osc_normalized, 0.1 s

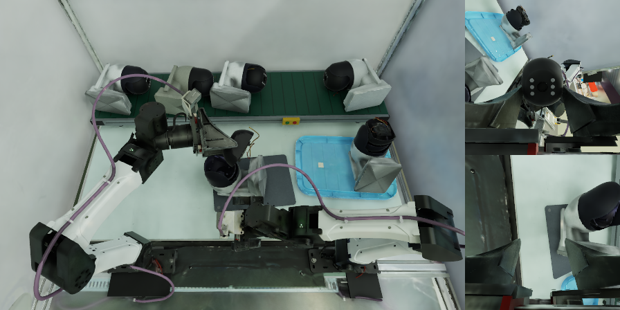R 97 2 118, 32 68 -66, 91 -3 41, 86. L 220 33 330, 21 -97 -11, -36 -18 91, 73. Camera -175 8 951, 51 2 -86, 1 -100 -2

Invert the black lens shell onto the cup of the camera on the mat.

[0.008, -0.004, 0.010, 0.007, 0.004, -0.001, -1.00, -0.001, -0.004, -0.021, 0.054, -0.084, -0.067, 0.26]
